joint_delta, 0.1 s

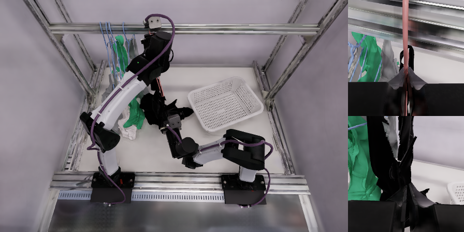R joints 76 103 42 85 55 -23, 243 54 247, 92 30 24, 30 -95 3, 4. L joints -40 106 123 -36 -55 -15, 450 115 422, 93 30 -20, 30 -95 -3, 4. Camera -178 4 957, 50 2 -87, 2 -100 -1

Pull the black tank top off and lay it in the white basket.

R506515487501499532496 L499511515474521475496
